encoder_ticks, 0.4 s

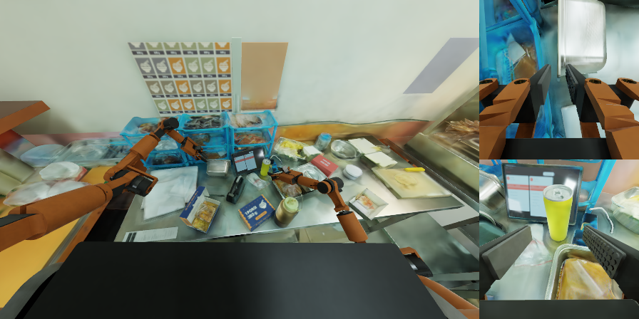R joints 118 -67 -108 -91 42 57 -13, 581 -215 111, 71 41 -57, 50 -87 0, 71. L joints -141 -87 116 -47 -48 78 80, 687 228 107, 14 -48 -87, -98 4 -18, 22. Torso joints 42. Base. Camera 56 -1 771, 69 0 -73, 0 -100 1
3395,1290,815,1013,2528,2692,1904,71,441,1061,3373,1517,1505,2936,2962,22,42,0,0,2048

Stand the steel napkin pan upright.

3395,1290,815,1013,2528,2692,1904,73,436,1059,3374,1527,1507,2934,2970,0,42,0,0,2048
